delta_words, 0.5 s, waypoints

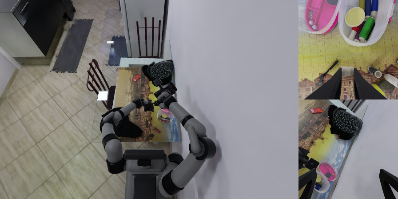R 103 868 594, 1 60 80, 80 -49 35, 89. L 32 1263 634, 49 87 -6, -7 -3 -100, 16. Camera 1352, 0 86 51, 100 0 0

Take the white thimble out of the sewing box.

R right 0 tipaway 0 L left 75 down 58 away 33 tipaway 1 ccw 9 tipleft 1 close 4
